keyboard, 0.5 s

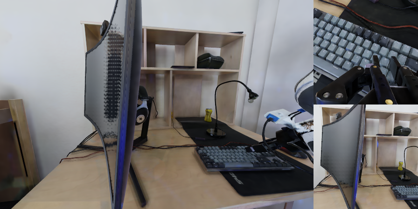R 415 267 412, -33 67 66, 91 3 42, 24. Camera 342, 0 17 99, 100 0 0

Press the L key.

> a6 s8 k1 e1
